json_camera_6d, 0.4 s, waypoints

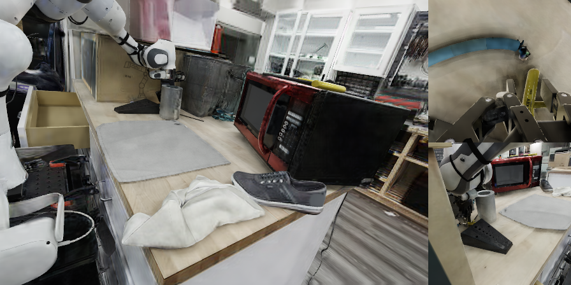R -254 -190 1153, -7 88 47, 95 20 -24, 35. Camera 310, 18 -91 -37
{"arm": {"position": [-0.254, -0.190, 1.153], "rotation": [0.304, -0.426, 0.852, 0.950, 0.201, -0.239], "gripper": 0.035}}

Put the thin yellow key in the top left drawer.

{"arm": {"position": [-0.253, -0.189, 1.156], "rotation": [0.297, -0.432, 0.852, 0.954, 0.174, -0.245], "gripper": 0.000}}
